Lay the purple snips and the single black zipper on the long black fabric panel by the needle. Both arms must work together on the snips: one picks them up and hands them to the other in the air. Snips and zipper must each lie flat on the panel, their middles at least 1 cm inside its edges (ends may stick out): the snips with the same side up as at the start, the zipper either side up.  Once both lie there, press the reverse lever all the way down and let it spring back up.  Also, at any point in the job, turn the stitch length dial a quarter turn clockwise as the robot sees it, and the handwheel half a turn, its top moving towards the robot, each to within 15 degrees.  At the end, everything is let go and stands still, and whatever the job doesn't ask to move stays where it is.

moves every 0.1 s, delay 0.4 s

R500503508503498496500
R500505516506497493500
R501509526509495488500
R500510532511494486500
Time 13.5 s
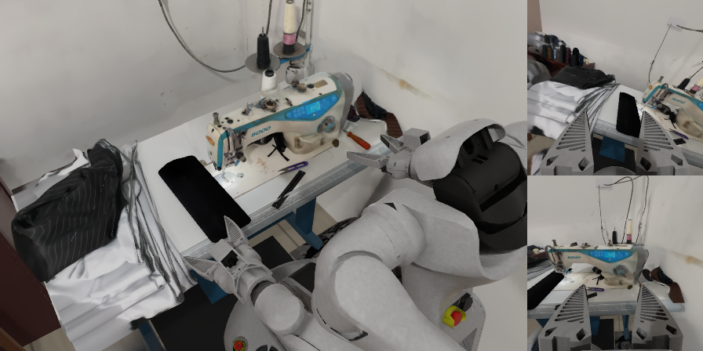C546 R575701472446535577582502557119e653663328 L470704394445537575569469566119e580661272

R499510535512494485500
R499510536512494485500
R499510536511493485500
R500510535511493484500
R500509536512494484500
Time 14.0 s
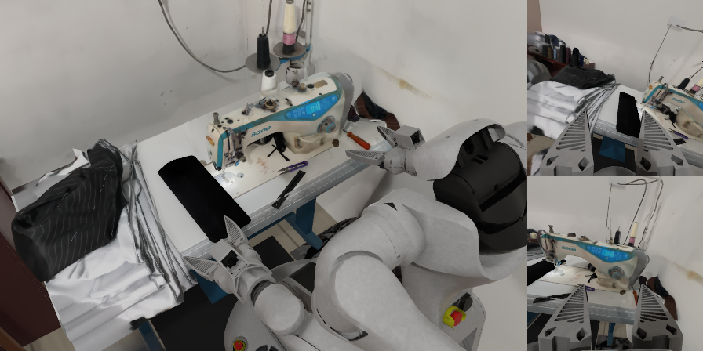C546 R576705482446533578576480561119e657674338 L470704394445537575569469566119e580661272

R500509536512494485500
R501504536513493485500
R501501535513493485500
R502497535512493485500
R504494535512493485500
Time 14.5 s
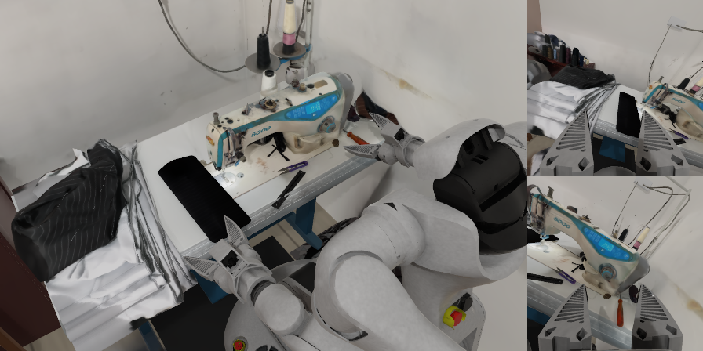C546 R576711499447532578560449562119e664685358 L470704394445537575569469566119e580661272

R505490535513493485500
R505489534513493485500
R505488535512493485500
R506487535512493484500
R506486535513494484500
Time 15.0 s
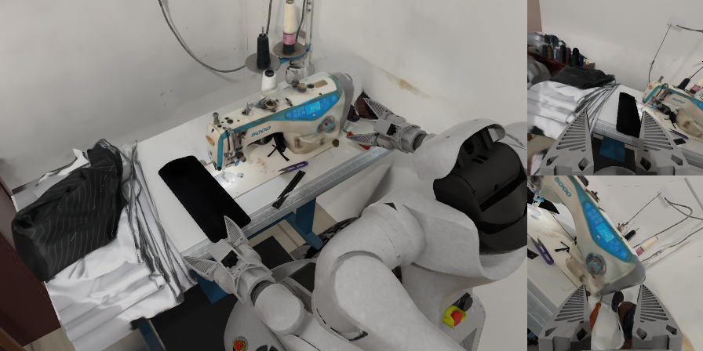C546 R578712517446530579536424554119e670687377 L470704394445537575569469566119e580661272

R506487534513494485500
R505488534512493485500
R503489533512493485500
R498491535510494488500
R493494536508496491500
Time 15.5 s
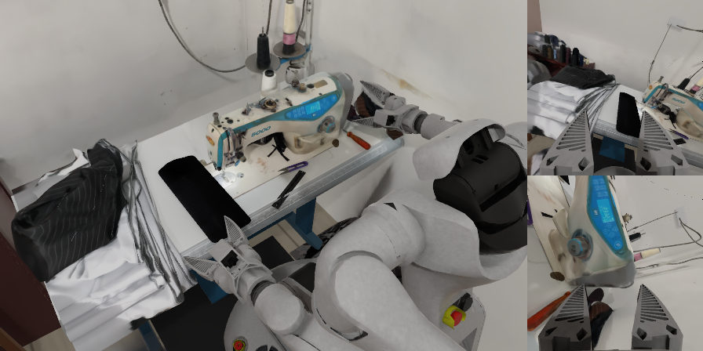C546 R581707534445528579508408538119e675683395 L470704394445537575569469566119e580661272

R493496522505498495500
R488497521
R481505524
R484500527
R487496525
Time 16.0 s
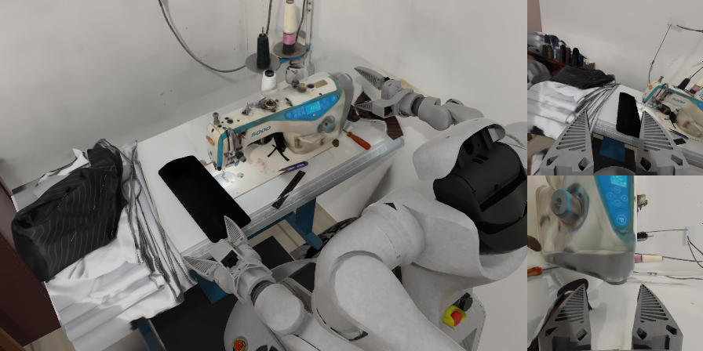C546 R581704550443526578486404522119e675679411 L470704394445537575569469566119e580661272

R488499520
R489499517
R491498514
R492498510
R493499507
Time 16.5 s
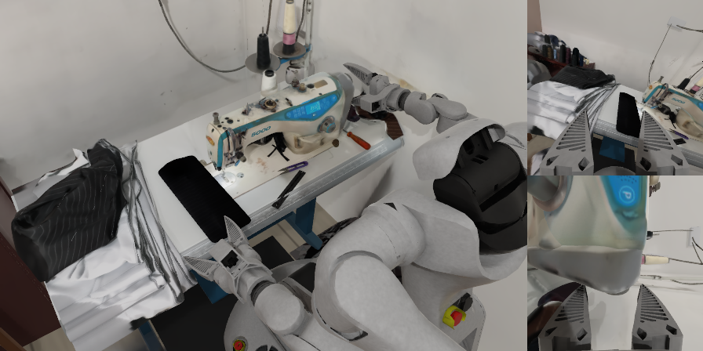C546 R574708560443527578484404521119e669680420 L470704394445537575569469566119e580661272

R494501506
R495501505
R495501504
R494501504
R494501504
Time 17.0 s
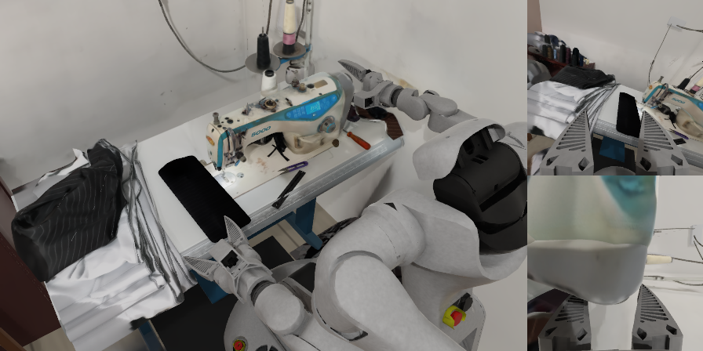C546 R570708565444526578485403521119e664681425 L470704394445537575569469566119e580661272

R496501503
R497501501
R498501500
hold
R498501499
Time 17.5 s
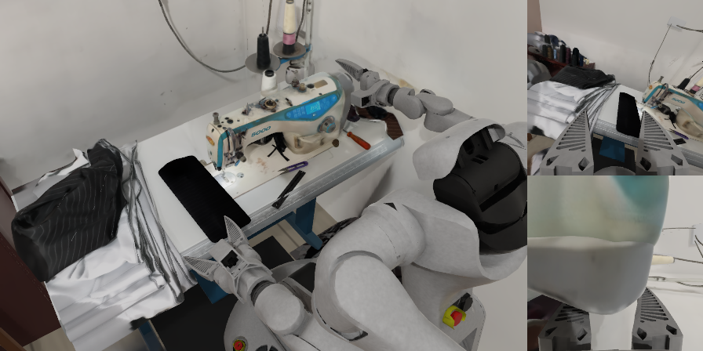C546 R569709567444526578485403521119e662682427 L470704394445537575569469566119e580661272

R498501499
hold
hold
hold
R499507501499499500500
R498515501
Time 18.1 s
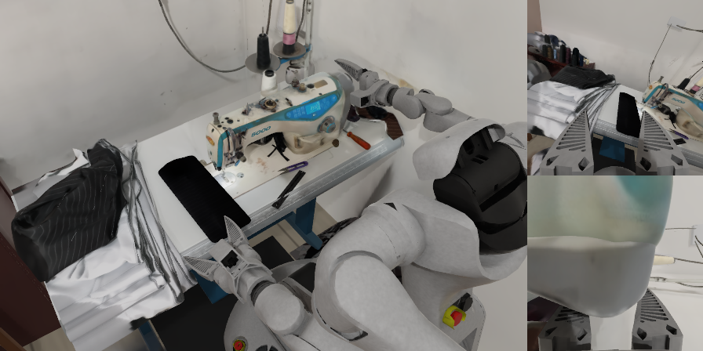C546 R568709568443526578485403521119e661682427 L470704394445537575569469566119e580661272

R499512502
R500510500
R501511498
R502511498
R506512492
R509513487
R512514484
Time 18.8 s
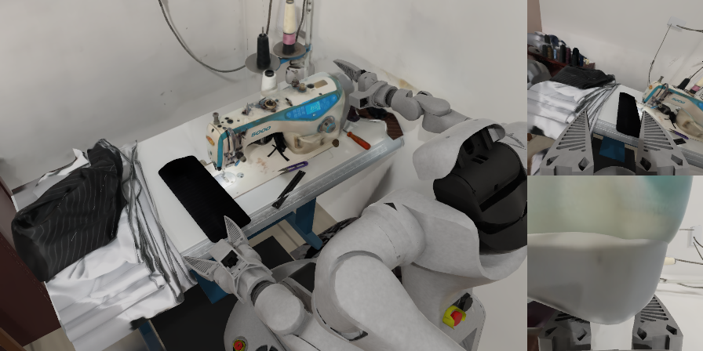C546 R567710569442524578486403520119e660683428 L470704394445537575569469566119e580661272

R513514484
R513516485497501499500
R513517485497501499500
R513516486497501499500
R512515487497501499500
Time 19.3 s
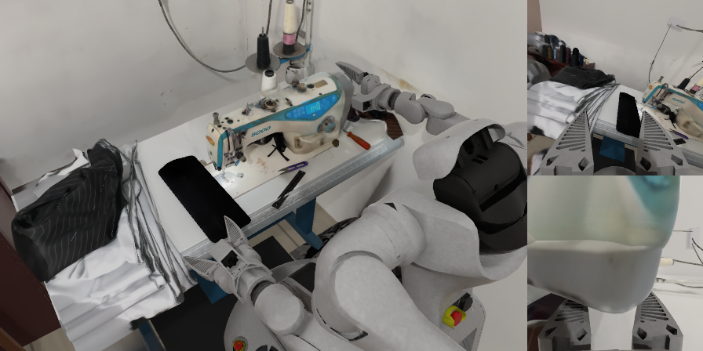C546 R569711565442524578485403519119e663683425 L470704394445537575569469566119e580661272

R511515489497501499500
R508514493497501499500
R508513494497501499500
R508513493497501499500
R508513492497501499500
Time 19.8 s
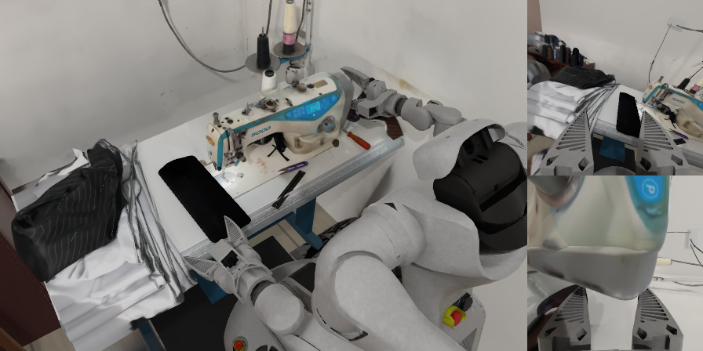C546 R573712560442524578485403519120e668682420 L470704394445537575569469566119e580661272

R508513493497501499500
R508513493497501499500
R508513494497501499500
R506512496
R505512497
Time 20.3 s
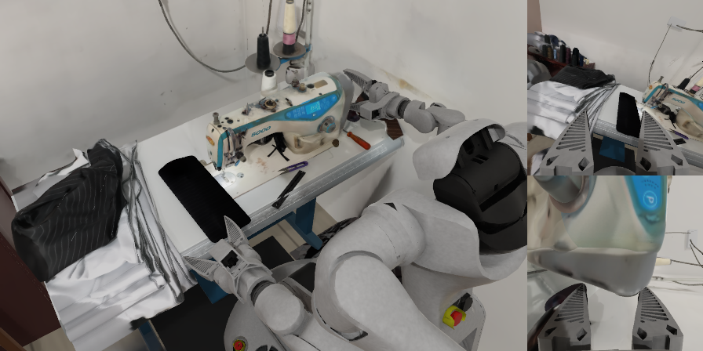C546 R575712557442524578485403519120e669681418 L470704394445537575569469566119e580661272

R505511497
R505511498
R500500500500500500500
hold
hold
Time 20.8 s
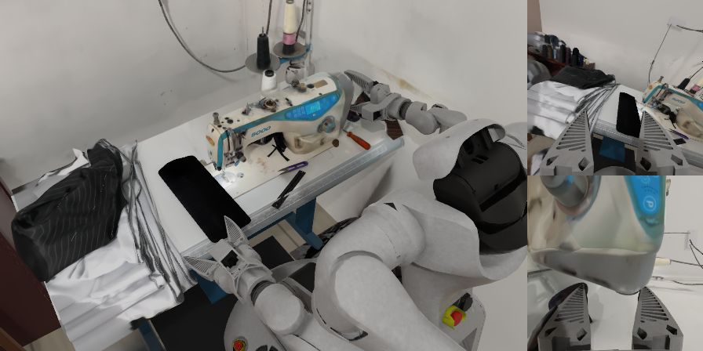C546 R575713556442524578485403519120e670681417 L470704394445537575569469566119e580661272

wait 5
R500495500
R500488500
R496488510
R493492518499501500500
R494493516
R494491515
R494496514
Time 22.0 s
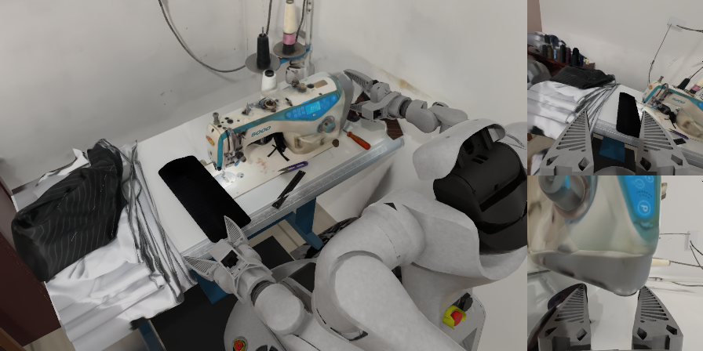C546 R575711556441525577484403519119e670680418 L470704394445537575569469566119e580661272

R495494514500502501500
R495493512
R498495509
R499496508
R499498507
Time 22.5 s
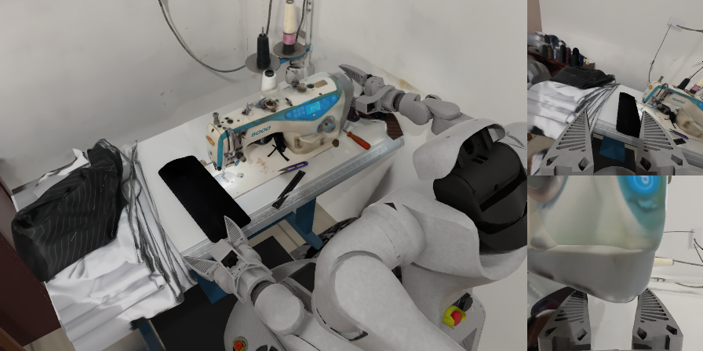C546 R571710562442526577484403521119e666681423 L470704394445537575569469566119e580661272

R498497507
R498497506
R497497506499500500500
R498497505
R498496503
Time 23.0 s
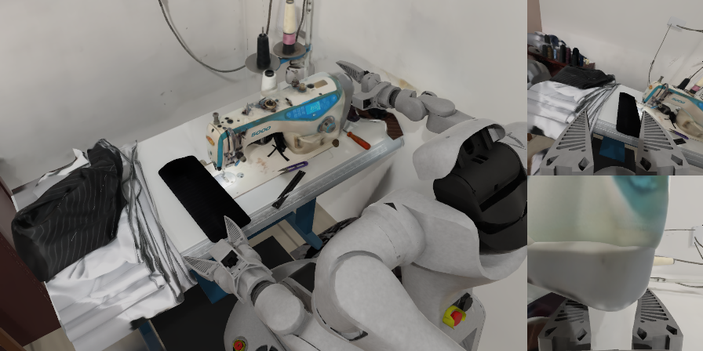C546 R569709566443526578485403521119e664682426 L470704394445537575569469566119e580661272

R499498501
hold
hold
R498504500
R497512501501500501500
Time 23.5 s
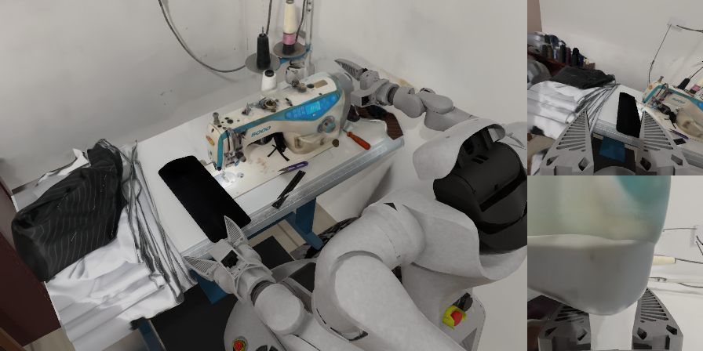C546 R568709568443527578484404522119e662682428 L470704394445537575569469566119e580661272

R498510501
R499508501
R500509499
R501509498
R505510492
R509512487
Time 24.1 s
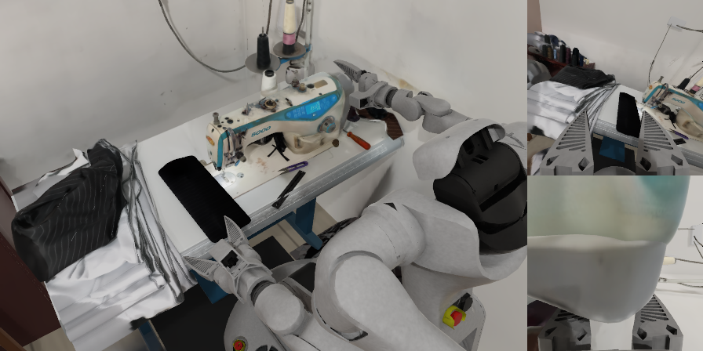C546 R567710568442524578486403520119e661683428 L470704394445537575569469566119e580661272

R511513485
R512514485
R513514484
R513514484
R512515486
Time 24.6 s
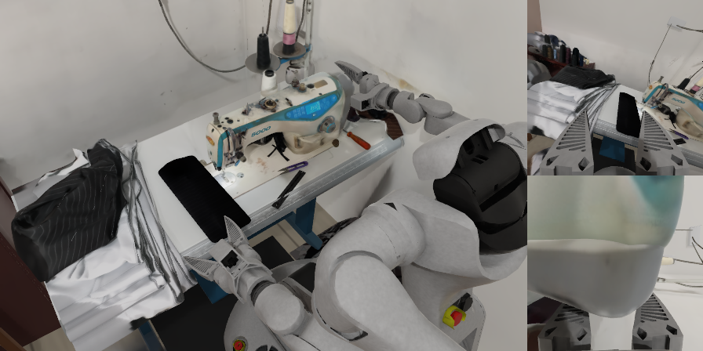C546 R568710566442523578486403519119e662683426 L470704394445537575569469566119e580661272

R511514488
R510513489
R508512492
R507512494
R507511494
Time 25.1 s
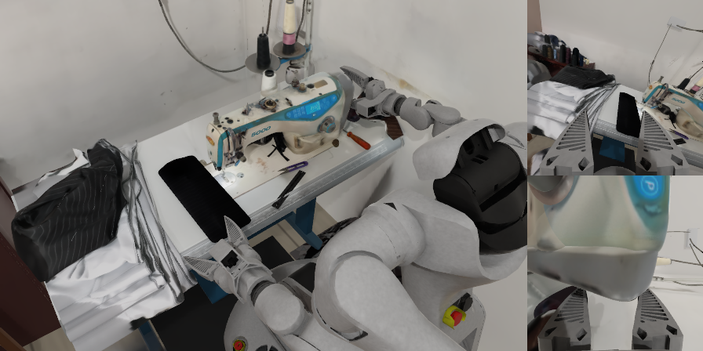C546 R572712560442523578486403519120e667682421 L470704394445537575569469566119e580661272

R508511493
R508511493
R508511493
R507511495
R506511496
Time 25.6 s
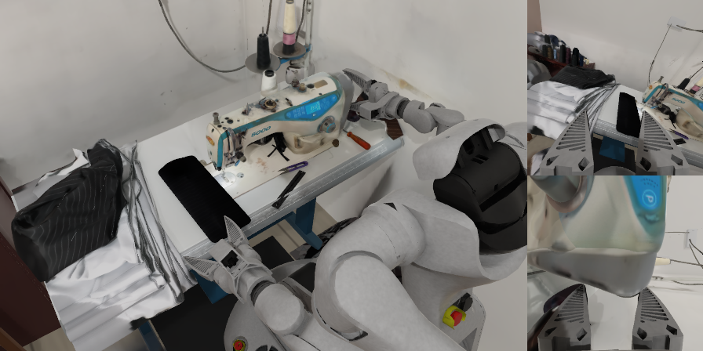C546 R574712558442523578486403519120e669681419 L470704394445537575569469566119e580661272

R505510498
R505510498
R505509498
R500500500500500500500
hold
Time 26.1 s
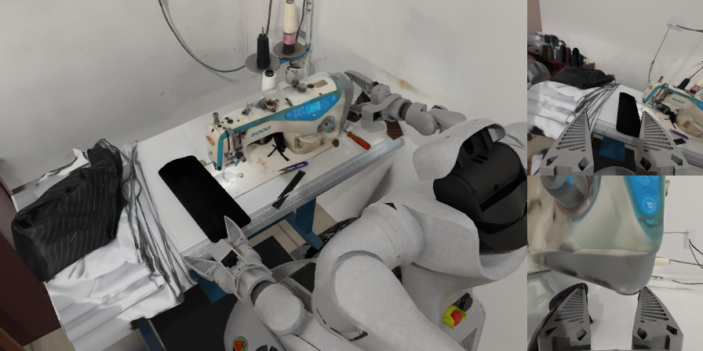C546 R575713556442523578486403519120e671681417 L470704394445537575569469566119e580661272

R501500499
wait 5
R504493496
R506486493
R513487483503500498495
R520492474507500495495
R523497468508500493495
R516501478504500496495
R513508478505500496495
R513509473509500494495
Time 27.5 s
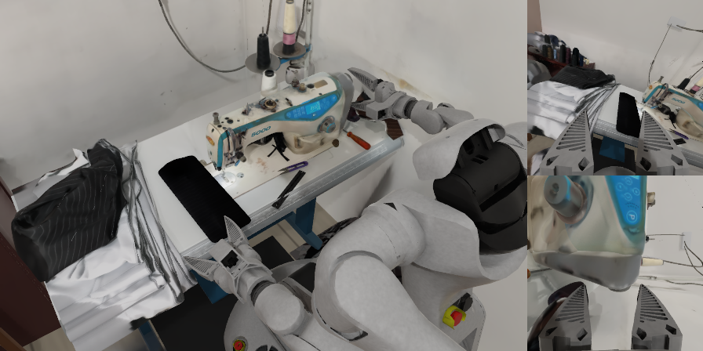C546 R578707551441522578484402515116e675678413 L470704394445537575569469566119e580661272

R514512472508500494495
R510516471507500494495
R508518469509500494495
R508517469509500494495
R499514471509500494495
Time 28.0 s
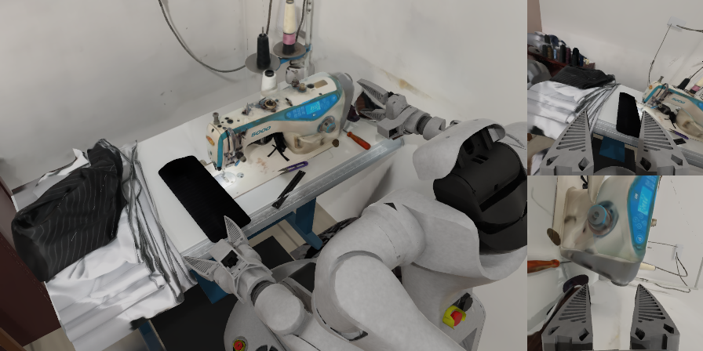C546 R585708538442517580475403502106e681675400 L470704394445537575569469566119e580661272

R489511471509500494495
R487505478509500495495
R483499483509500496495
R477499483510500495495
R475499483510500495495
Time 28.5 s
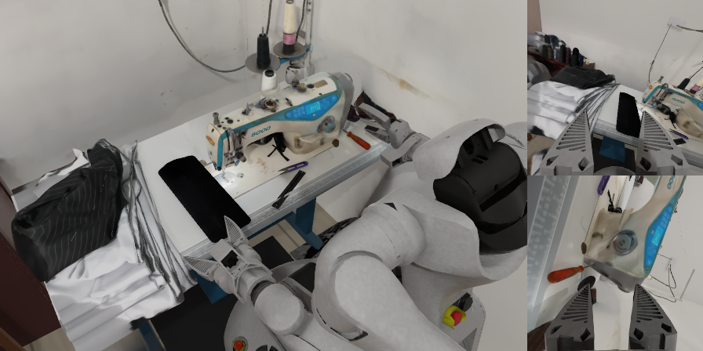C546 R585718522442511581465407488097e683676390 L470704394445537575569469566119e580661272

R486496493507501498495
R484497496507501497495
R477499492508500496495
R479497495507500497495
R484495506504501499495
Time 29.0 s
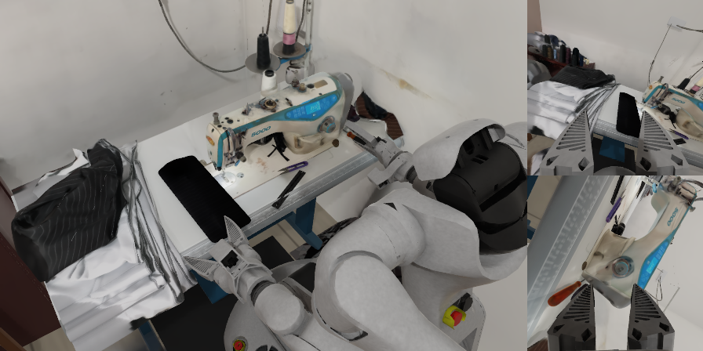C546 R574721511441505581458413474087e678681386 L470704394445537575569469566119e580661272

R486496512502501500495
R487495512501501500495
R488496508501500500495
R490497507501500500495
R493498507501500500495
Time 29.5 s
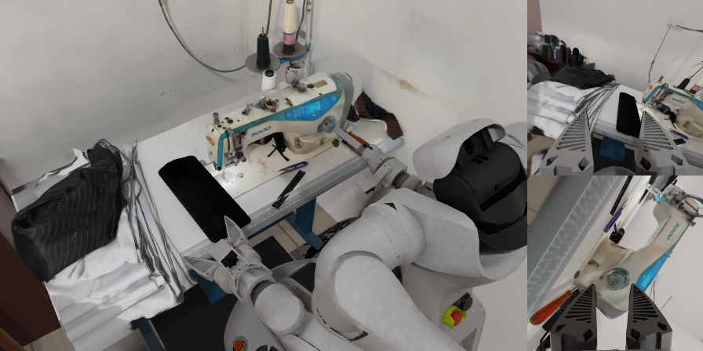C546 R564722508441501581453418467078e672687386 L470704394445537575569469566119e580661272

R494498506501500500495
R495498504500500500495
R496498503500500500495
R496497503501499500495
R496498504501499500495
